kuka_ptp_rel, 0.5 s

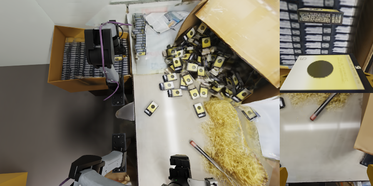R joints -12 78 98 -83 -6 -11, 278 -233 316, 46 0 -89, 0 -100 -1, 93. L joints 88 90 49 -52 0 -7, 9 420 38, 0 -6 -100, 100 8 0, 65. Camera 130 -54 837, 2 25 -97, 100 -6 0

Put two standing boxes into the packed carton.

L: PTP_REL {A1 1.17, A2 1.03, A3 0.18, A4 0.66, A5 0.15, A6 1.06}
L: GRIP(54.4)
